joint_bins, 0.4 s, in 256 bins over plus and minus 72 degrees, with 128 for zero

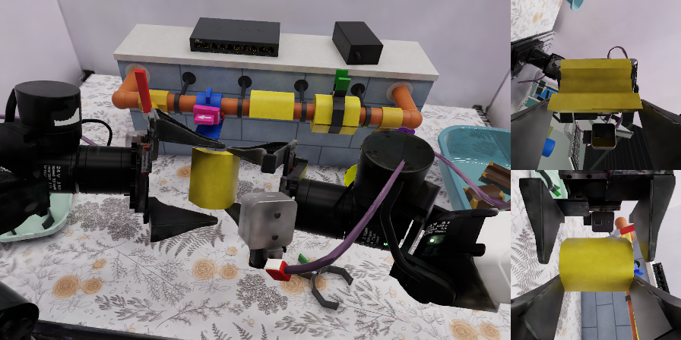R joints 58 73 28 42 -21 -61, 184 54 211, 19 98 -7, 50 -3 87, 70. L joints -22 46 21 5 48 -102, 169 78 220, 32 -92 -22, 49 -4 87, 92. Camera -113 2 519, 72 5 -69, 11 -99 4

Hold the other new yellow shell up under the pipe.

128 128 128 128 128 128 80 126 129 125 137 129 122 255
